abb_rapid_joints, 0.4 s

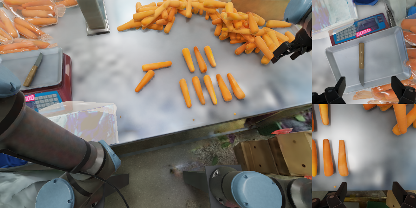R joints -104 -100 -96 -77 90 -24, 492 -561 218, -2 0 -100, 17 -99 0, 87. L joints -46 -105 -77 -89 89 -129, 526 621 310, -1 -1 -100, 12 99 -1, 87. Camera 76 1 752, 39 -1 -92, -3 -100 0
T_ROB_R: MoveAbsJ [-104.0,-100.2,-96.0,-76.8,89.8,-23.7], vmax, fine, tool0;
T_ROB_R: g_MoveTo 87.5;
T_ROB_L: MoveAbsJ [-45.7,-105.0,-76.7,-88.5,88.5,-128.8], vmax, fine, tool0;
T_ROB_L: g_MoveTo 86.9;

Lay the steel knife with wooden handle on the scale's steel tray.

Stop;
